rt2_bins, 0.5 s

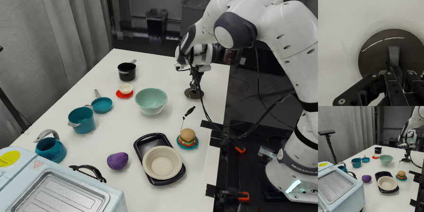R 402 -466 35, -1 1 -100, -22 -97 -1, 12. Camera 327 517 751, 21 -73 -65, -96 -28 0

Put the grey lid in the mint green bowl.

0 168 167 190 128 128 143 254
